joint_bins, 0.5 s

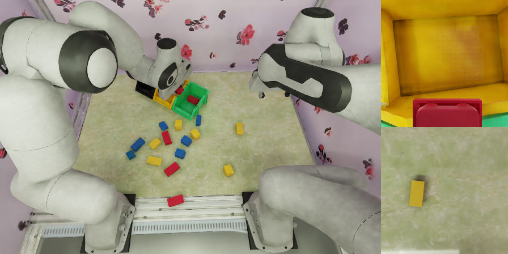R joints 0 -38 1 -158 -1 119 44, 327 -305 316, -2 -3 -100, 4 -100 3, 78. L joints -17 23 -9 -126 5 157 -34, 522 49 124, 12 -8 -99, 76 -64 14, 31. Camera -115 1 851, 51 -1 -86, -2 -100 0

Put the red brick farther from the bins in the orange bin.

128 128 128 128 128 128 128 255 134 156 133 160 123 126 129 38
